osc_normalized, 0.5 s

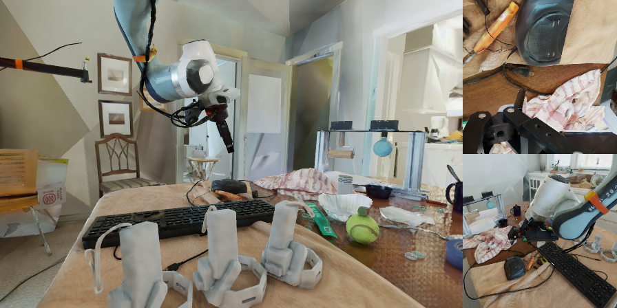R 696 212 186, 49 11 -87, 45 82 36, 84. Camera 178 -395 233, 66 75 -9, 75 -66 3

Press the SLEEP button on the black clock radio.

[0.001, 0.001, -0.002, 0.000, 0.000, 0.000, -0.99]
